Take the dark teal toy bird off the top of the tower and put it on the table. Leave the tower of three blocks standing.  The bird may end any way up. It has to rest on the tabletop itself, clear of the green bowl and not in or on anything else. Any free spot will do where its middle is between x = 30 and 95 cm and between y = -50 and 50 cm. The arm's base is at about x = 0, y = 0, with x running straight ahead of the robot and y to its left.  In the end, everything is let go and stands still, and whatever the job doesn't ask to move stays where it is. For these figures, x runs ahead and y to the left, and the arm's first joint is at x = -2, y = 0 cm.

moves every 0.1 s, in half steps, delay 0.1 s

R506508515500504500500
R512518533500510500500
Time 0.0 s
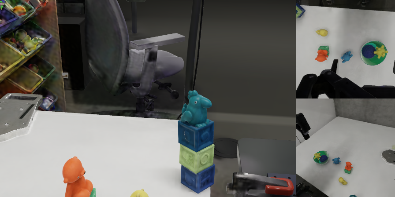C525 R496525374499600498491498400088e615443360

R522530558500516500500
R528540576503522500500
R527538575503520500500
R529540575504520502500
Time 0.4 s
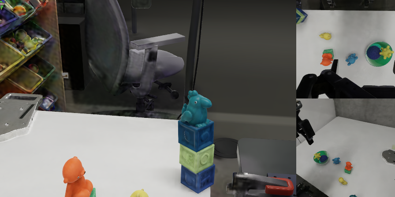C525 R499529382500600497482497402088e615443359

R531542577504520502500
R532542578504518502500
R534546581504520502500
R535546583504520502500
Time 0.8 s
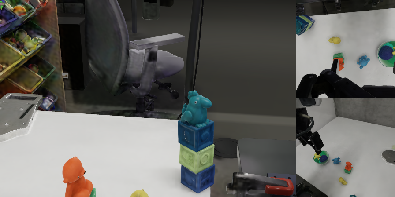C525 R503535393500600497473497404088e614443358

R532546583504518502500
R532548583503518500500
R531550584503518500500
R529550581503518500500
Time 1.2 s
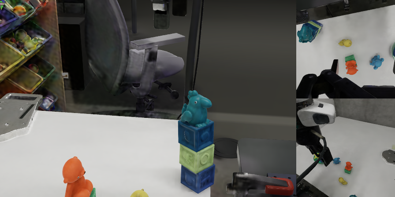C525 R508542405500600498463498407088e613442358

R530554582503516500500
R530556582503516500500
R530554579503516500500
R531556581502516499500
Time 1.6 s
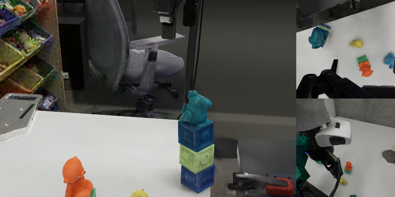C525 R512549416499600498453498412088e609441360

R531558581502514499500
R530556579502514499500
R529560578504514499500
R529564578504514499500
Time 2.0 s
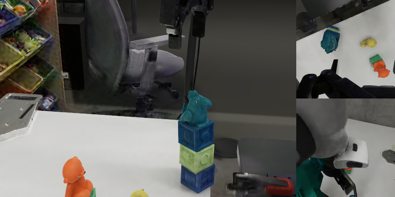C525 R516557427499600498445498417088e602439363

R528564576503514498500
R526568570502512499500
R524564564502510499500
R519558558502506499500
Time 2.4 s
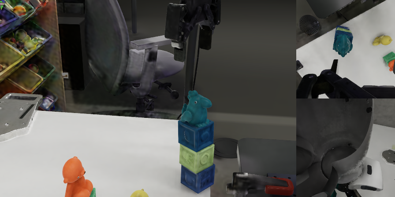C525 R521568437499600499437499422088e594438368

R513542545
R507534537
R502528530
R500526524
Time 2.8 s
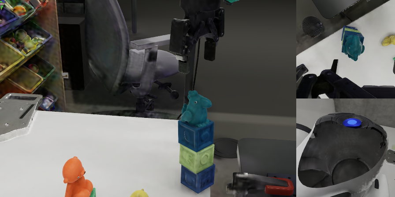C525 R522573441500600500436500423088e588438372

R501524522
R500522520
R498514518
R499514516
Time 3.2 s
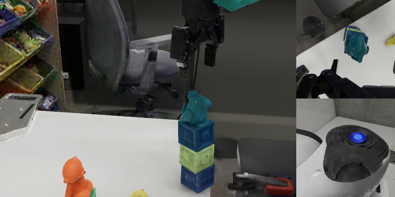C525 R523577442501600500436500423088e585438374

R498514514
R498516514
R497512512
R497508510
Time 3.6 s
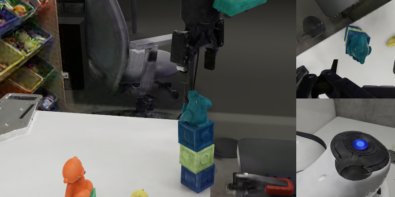C525 R523579443501600500436500423088e583439375

R497502510
R497500510
R496498508
R496498508
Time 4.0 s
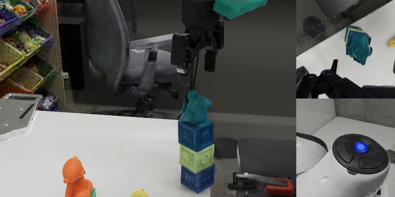C525 R523579443501600500437500423088e582439376

R496498508
R497500507
R500500503
hold
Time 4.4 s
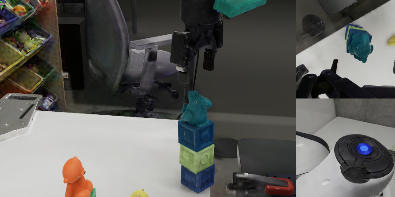C525 R523579444500600500437499422088e582439376

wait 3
R499512496500504500500
R499524496
R500546493
R502564489500506500500
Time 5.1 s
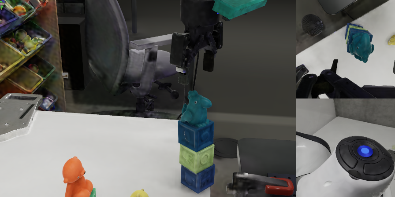C525 R522581445499600500436499423088e579439377

R503574488
R505578489
R504570492
R503564493
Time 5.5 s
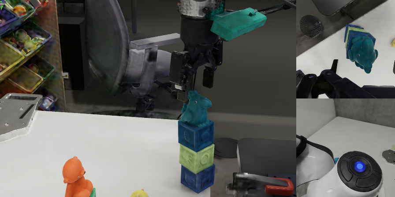C525 R523591444499600500434499425088e572441381

R501550494
R498540494
R496528495
R495518496
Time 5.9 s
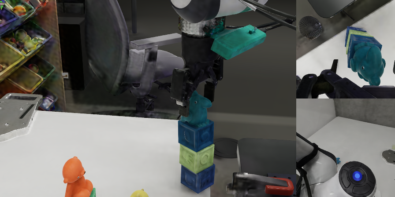C525 R524598444500600500434500425088e565443384

R495508496500498500492
R495504496500498500492
R495500496500500500485
R495500496500500500492
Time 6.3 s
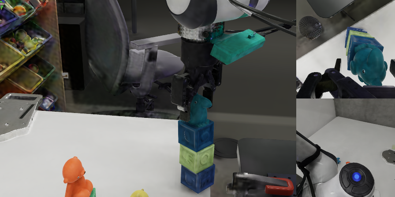C525 R523599444500600500435500424075e563444385

R495500496500500500484
R498502497500500500491
R499502498500500500460
R500502500500502500460
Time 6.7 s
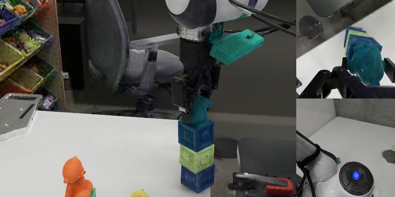C525 R523599443500600500435500424059e563444385

R503502500500502500460
R503502500500502500460
R502496499500502500460
R502488499500502500460
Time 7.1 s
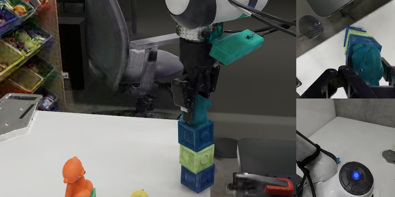C525 R523599443500600500435500424047e563444385

R502470499500502500460
R502452499
R503434498
R503418493
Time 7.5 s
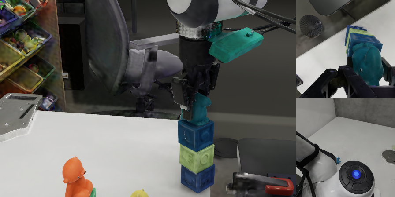C525 R523597445500600501435501424047e566443384

R502430489
R502448486
R507468485
R510482483
